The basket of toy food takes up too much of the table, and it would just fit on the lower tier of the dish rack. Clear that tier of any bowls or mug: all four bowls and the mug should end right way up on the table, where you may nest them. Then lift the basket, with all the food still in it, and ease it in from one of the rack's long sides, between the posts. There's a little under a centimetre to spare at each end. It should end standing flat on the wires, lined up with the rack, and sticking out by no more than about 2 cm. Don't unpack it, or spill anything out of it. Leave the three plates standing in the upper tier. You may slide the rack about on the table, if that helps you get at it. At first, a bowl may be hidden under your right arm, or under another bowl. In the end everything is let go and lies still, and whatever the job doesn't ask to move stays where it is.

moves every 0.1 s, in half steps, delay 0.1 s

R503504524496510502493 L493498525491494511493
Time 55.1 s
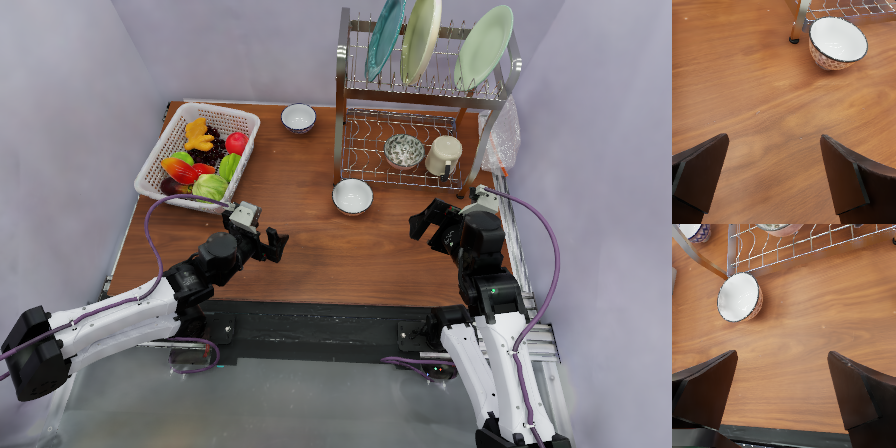C563 R556677345489547588591540490086 L463697349544529585590486458086

R508508549493520505493 L486494548483490522493
R511512573491530509489 L481488573476484531487
R515502591497538510493 L484466585475484529491
R516486599505542509489 L482466585475488529486
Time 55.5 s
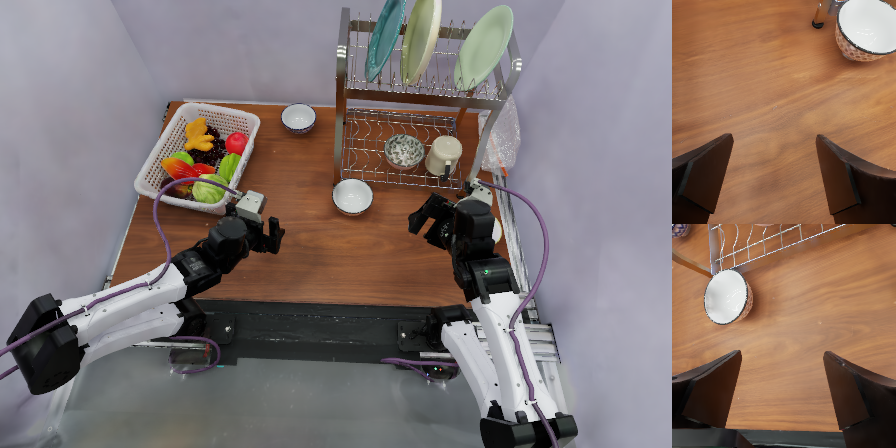C563 R557684350494557582589539479076 L460701356534543584594494466075

R517472603511544511493 L478472581474488531491
R518464609513546510489 L472480582472488534487
R516454613517548510493 L470484580470490536492
R516456613517548510489 L466482581470490534487
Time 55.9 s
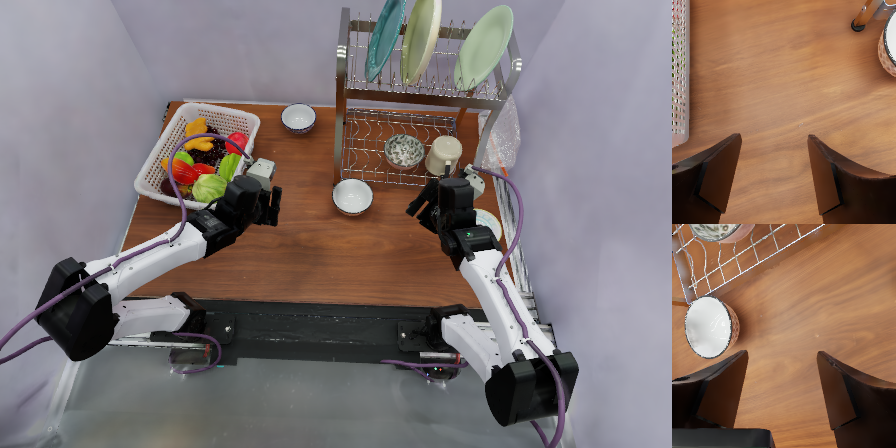C563 R558690362507565576583539460064 L457698370519559578596505474059

R515460607517546508493 L464478583470490534492
R514458581519536506495 L473480558477492525494
R514460577517536506493 L473480556477492527492
R514462579515538508493 L467482557475490529492
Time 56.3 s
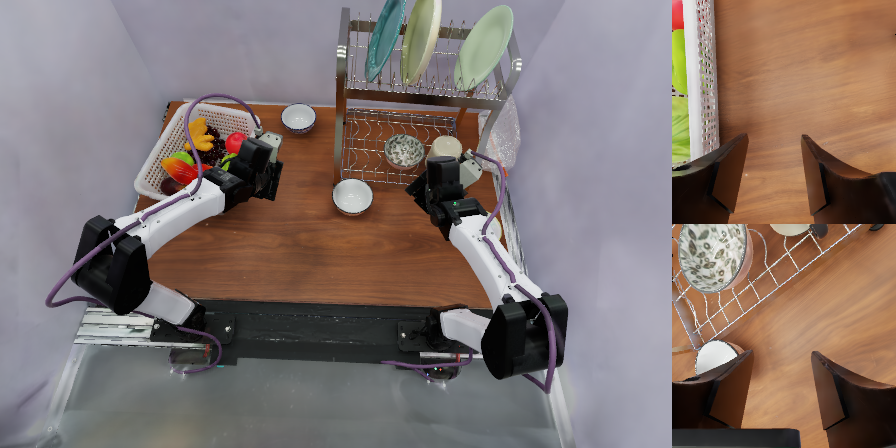C563 R559692374519566573574540445054 L454697382505572570596515477048

R513462571515532506495 L468478552481490527494
R513470575513534506500 L460476563481486529500
R515472575511536507500 L451478559476486535500
R514468565511532505500 L460476549483488528500
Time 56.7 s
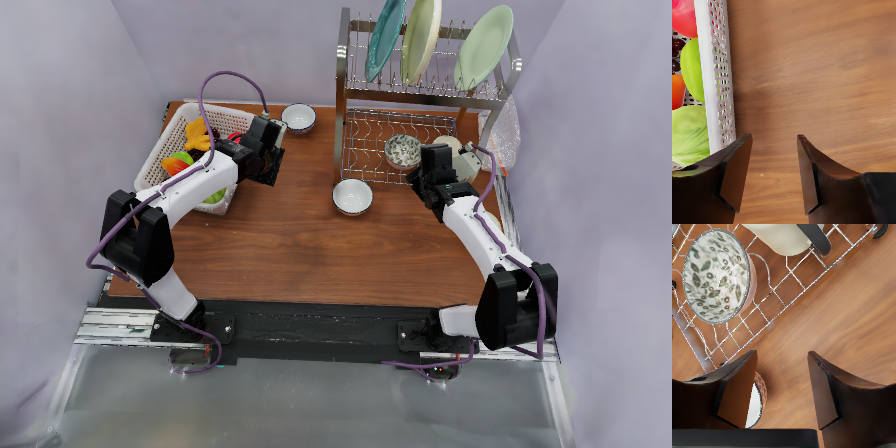C563 R560692383526567570564542436049 L452697391494579561595524479042

R516478566508534503500 L454484548482488531500
R521488556506534503500 L447492529480488531500
R521490556506532501500 L452484536482488531500
R518498550506528501500 L450492534485488526500
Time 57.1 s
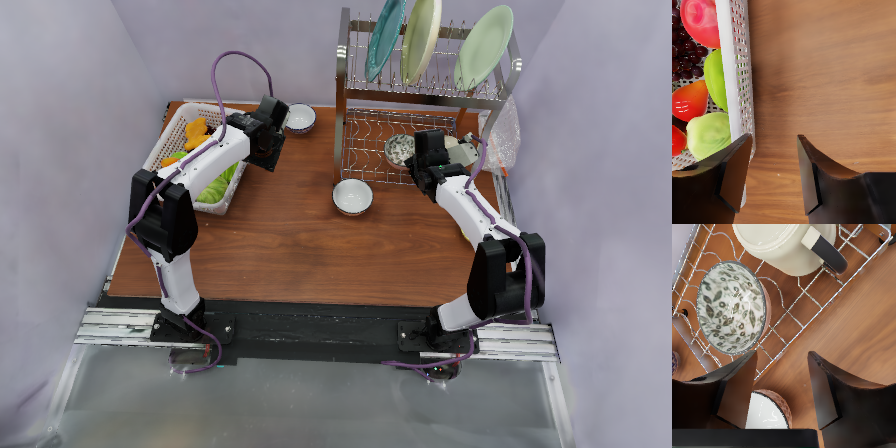C563 R560693393532568566554545429049 L449696400482583553592533480042

R519496538506524499500 L448500517485490524500
R518492532506520497500 L451500510489492522500
R518488530508518497500 L457498509492494517500
R517486526507516495500 L463494513496496515500
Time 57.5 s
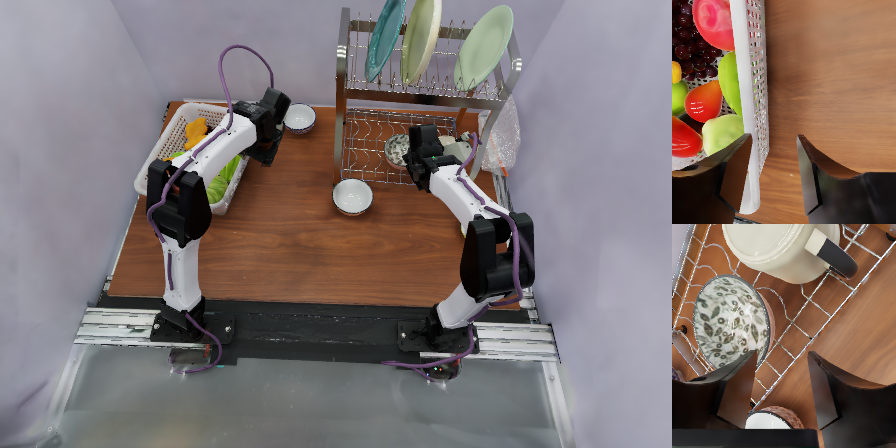C563 R561697397536569563548544424049 L444699404473585546590539480042

R517484524507514495500 L467490514498496512500
R515482526507514495500 L470488518498494512500
R514480529510512497500 L470490518498494512500
R513480527510512497500 L472490516500494512500
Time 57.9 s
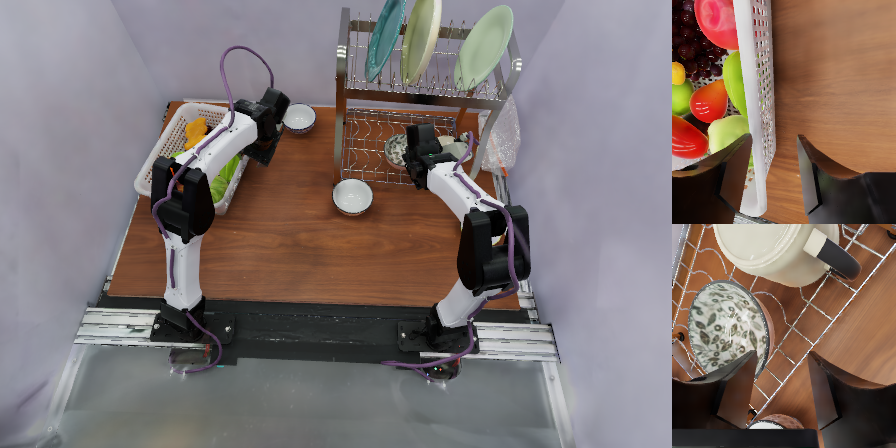C563 R561699399537570561545544422049 L442701405470585543588542479042

R515478522509510495500 L473488509499496510500
R515474520509510495500 L476484505501496508500
R513468521511508495500 L481480506503496506500
R513466521511508495500 L481480508503496506500
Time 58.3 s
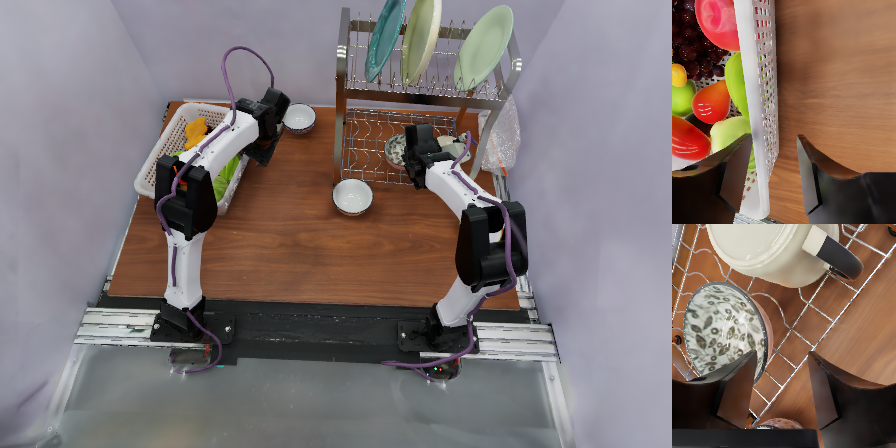C563 R561701400538570560544543421049 L441702406467585541587544479042

R512466519511508495500 L483480508503496506500
R514466518511508495500 L485482508503496506500
R512472517510508497500 L488490503
R509482511506506497500 L494500499
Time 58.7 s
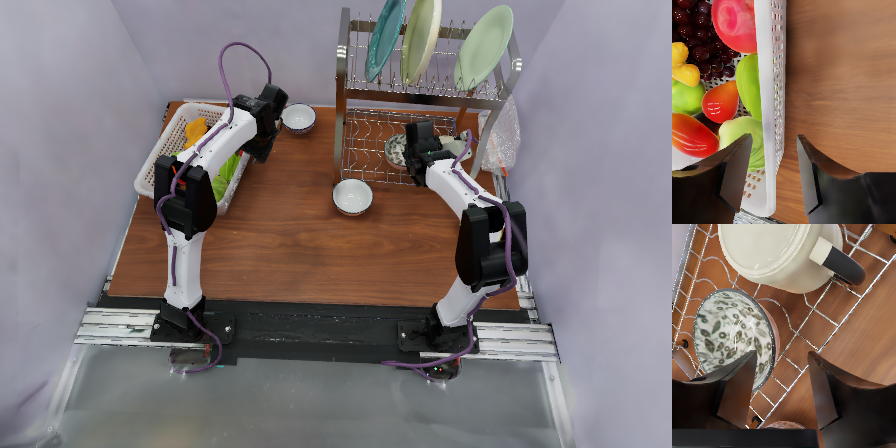C563 R562698401540568561543545422049 L439699407465584543587546481042

R504492503 L498504496
hold
R500504498
R500504498
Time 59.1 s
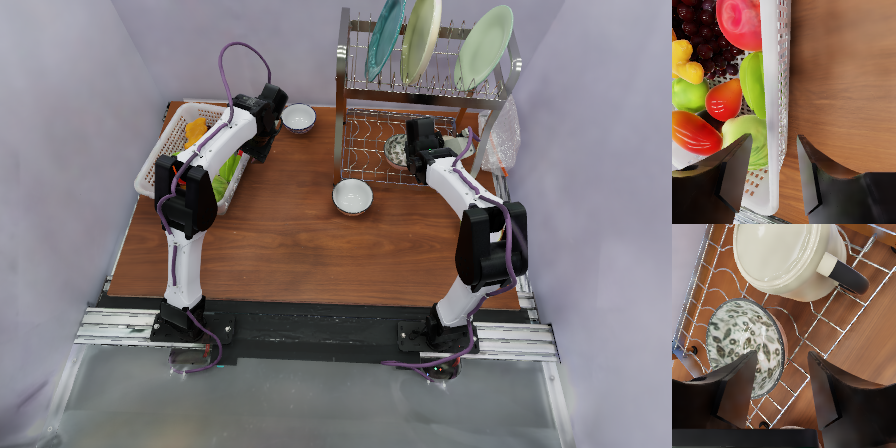C563 R563696403542566562542547422049 L438699407464583542586547481042

R500506498
R498504498
R498504498
R498504498
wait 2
R495510507500498502494 L495512509504502498500
R492518517500498502494 L488524518506504497500
R493526521500498502490 L478538519506504497492
R491526523502498502494 L476538519507502495492
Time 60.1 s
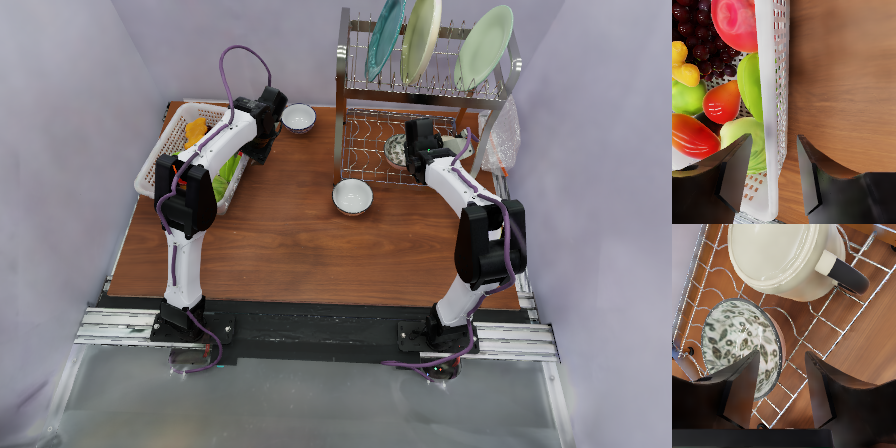C563 R563699403542567561542545421043 L437702407464583541586547480041

R493514521 L484524520509502495494
R492508519506498503500 L492514519509502493494
R494508515 L498506518509504493495
R494510513 L500506512509504493500
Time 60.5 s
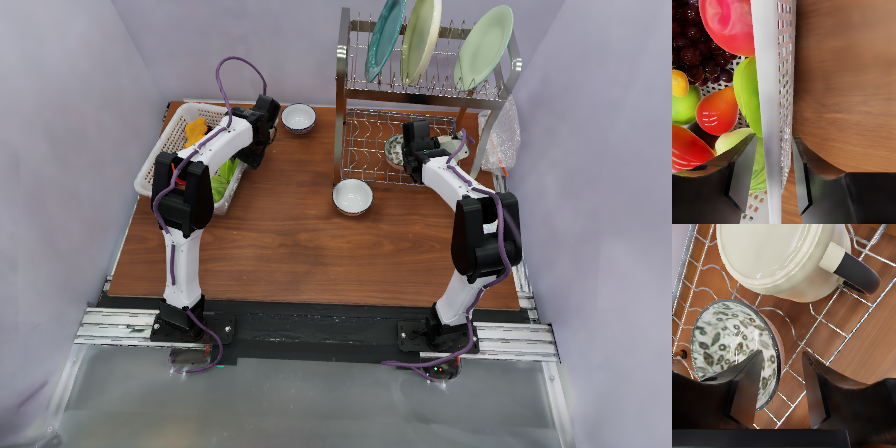C563 R562702405542567561542545421038 L433709408462583541585548480031

R493512509502498502500 L497506508505502493500
R495510505 L499504504505502493500
R496506502 L499498506505502493500
R496504502 L499502504505502493500
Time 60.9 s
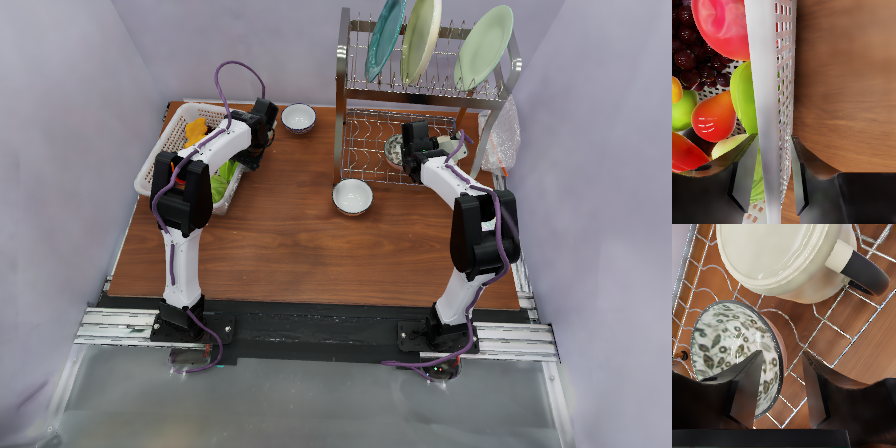C563 R562703406542567561542545421038 L431712408463583541585548480029

R496504502 L498502500503502494500
R496504502 L500498502503502494500
R496504500 L502492504505502493500
R498506498 L507488505505502493500
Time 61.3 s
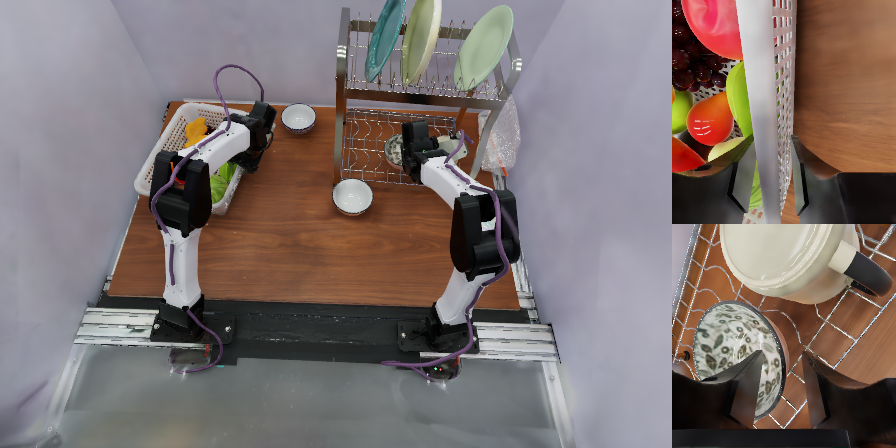C563 R562703407542566562542546422038 L430714408462584540585548480029

R498508496 L507488505505502493500
R498508496 L506488503505502493500
R499508494 L506486503505502493500
R499510494 L506486503505500495500
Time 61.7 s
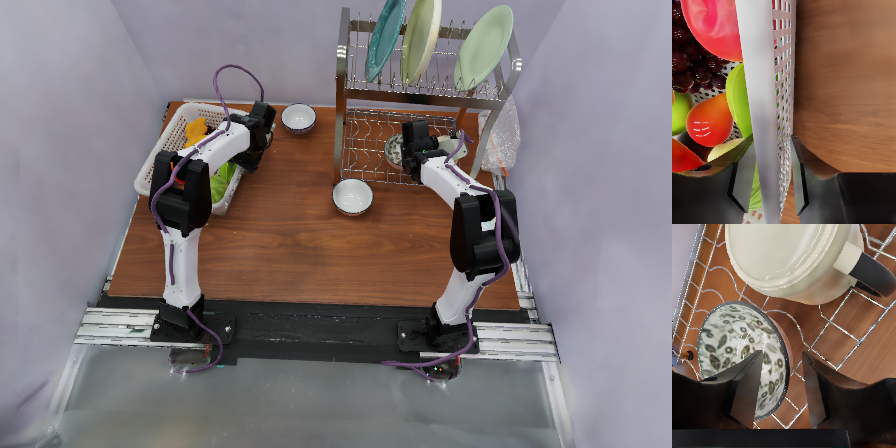C563 R562703407542566563542547422038 L430715408463584540586548480029

R499508494 L504484503505500495500
R500504496 L502482504506500497500
L502486504
L500494500
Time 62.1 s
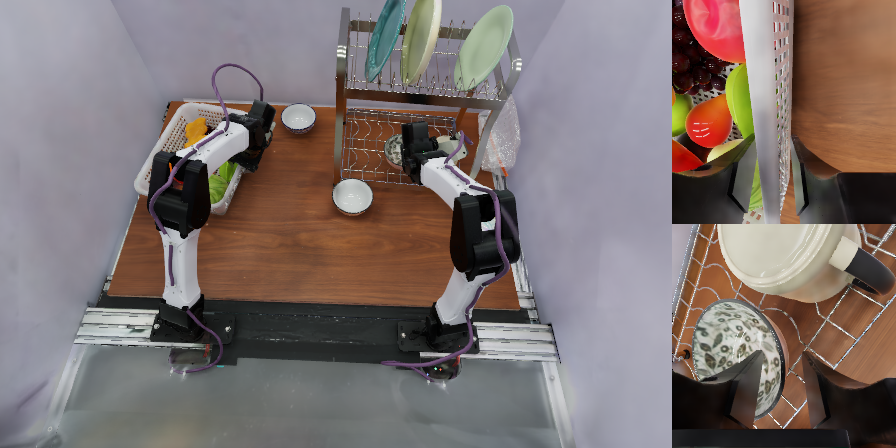C563 R562704407541567562542546422038 L431713408465584542586546480029

hold
L500506498
L498506498
L500504498
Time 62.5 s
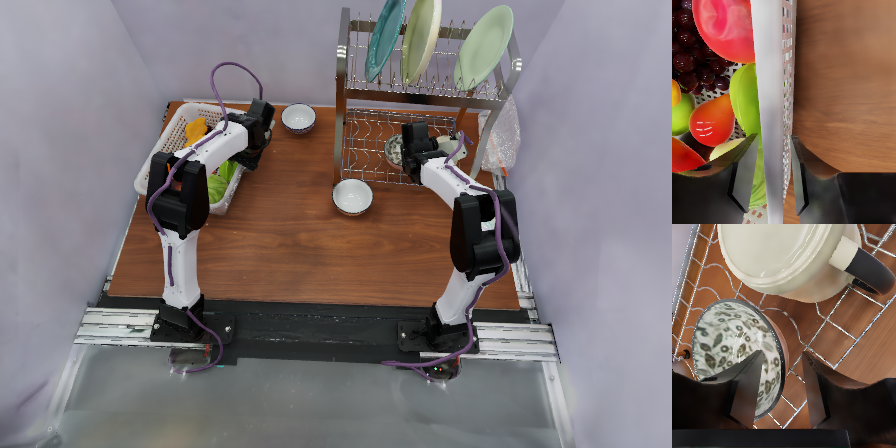C563 R562704407541567562542546422038 L431712409465583543587546481029

L500504500
L500504500
L500504500
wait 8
R500500500500500500462 L500502500498500500471
R500500500500500500462 L500502500498500500471
R500500502500500500475 L500502500498500500482
R500496504502500500495 L498502500498500500489
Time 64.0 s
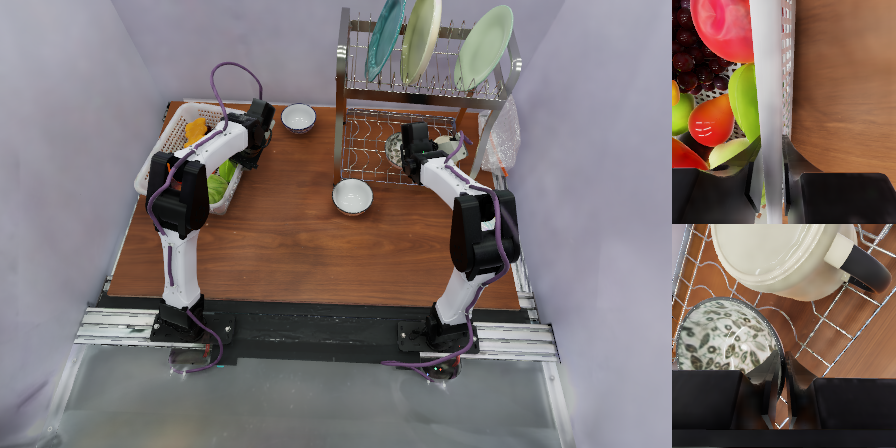C563 R562705406542568561542545421006 L431712409465583543587546481012

R499490508504500501495 L498502500498500500489
R499490508504500501495 L498502500498500502489
R499490508
R499490508
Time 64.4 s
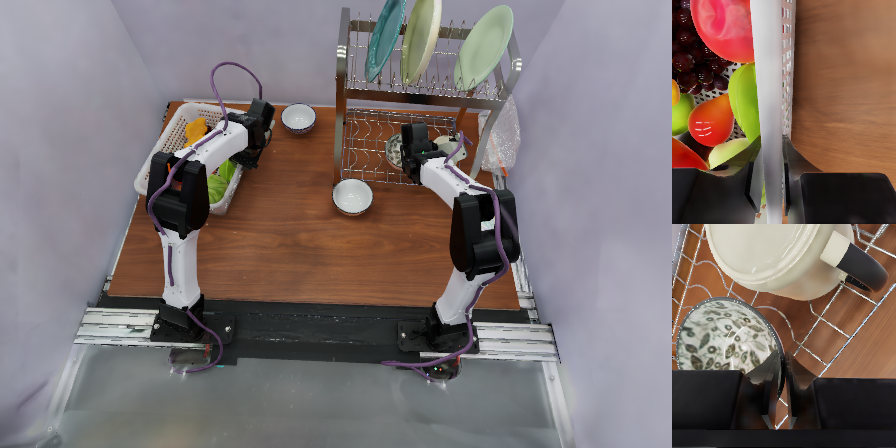C563 R562705405542568560542544421006 L431712409465584543587546481012

R498478502 L496484499
R495466495 L494466499
R495458489 L494454499
R494450485 L492444497
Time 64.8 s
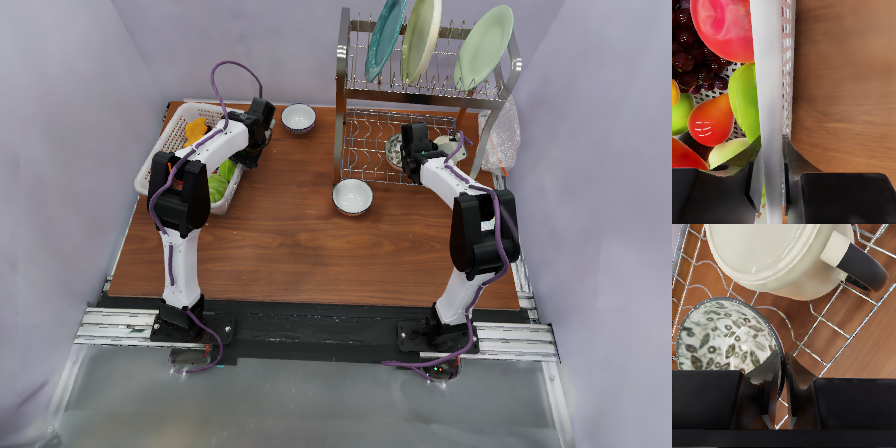C563 R562705405542568560542544421006 L431712409466584542587545481012

R494450485 L492450499
R493450491506500501495 L490456501506500503490
R494450501510500501495 L489462505509500505490
R495450505512500502495 L487464508509500505490
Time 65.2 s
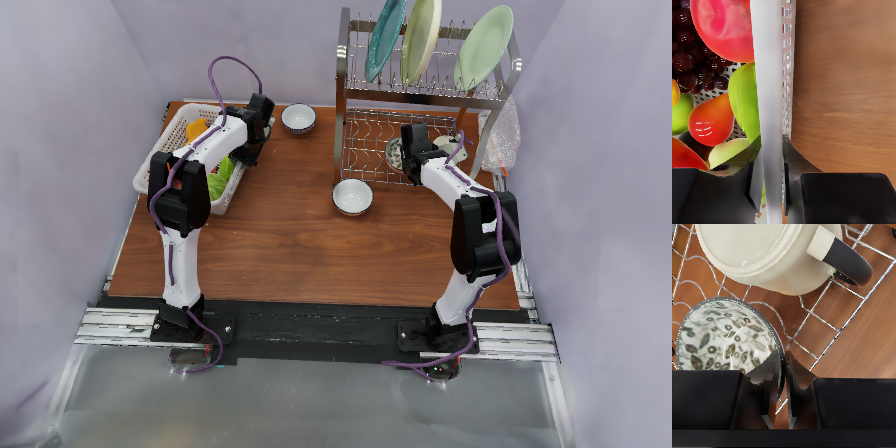C563 R562705403542570558543541419006 L432710408467586539588543479012

R495450507512502502495 L487464508509500505490
R495450507512502502495 L487464508509500505490
R495452507512502502495 L489466507509500505490
R497462508510502501495 L489466507509500505490
